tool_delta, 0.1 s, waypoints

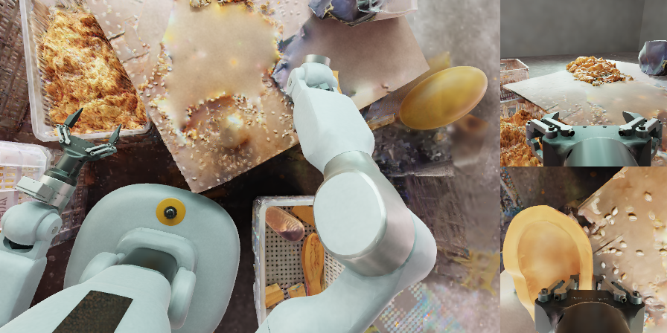R 284 798 235, 29 95 15, -95 26 19, 22. L -293 717 160, 38 25 89, 92 -1 -38, 102. Camera 1162, 14 99 4, 99 -14 0

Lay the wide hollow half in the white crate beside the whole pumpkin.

R500500500500500500478 L500500501
